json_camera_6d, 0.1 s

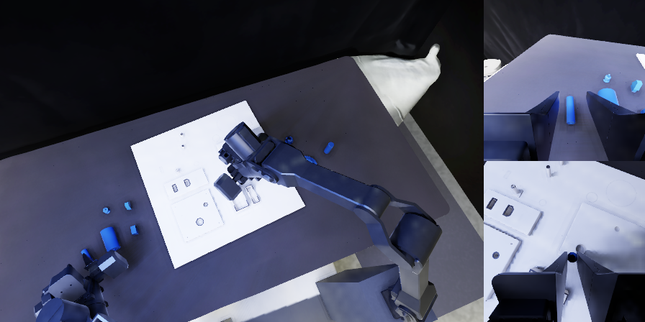R -14 16 794, -38 4 92, 64 -71 30, 9. L -384 240 685, -56 -47 68, 78 -58 24, 34. Camera 799, 0 -39 -92
{"right": {"position": [-0.014, 0.016, 0.794], "rotation": [-0.666, -0.705, -0.243, 0.641, -0.708, 0.295], "gripper": 0.009}, "left": {"position": [-0.384, 0.240, 0.685], "rotation": [-0.283, -0.664, -0.692, 0.776, -0.582, 0.241], "gripper": 0.034}}

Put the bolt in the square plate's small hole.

{"right": {"position": [-0.080, 0.083, 0.770], "rotation": [-0.756, -0.585, -0.292, 0.492, -0.803, 0.335], "gripper": 0.002}, "left": {"position": [-0.384, 0.240, 0.685], "rotation": [-0.283, -0.664, -0.691, 0.777, -0.582, 0.241], "gripper": 0.034}}
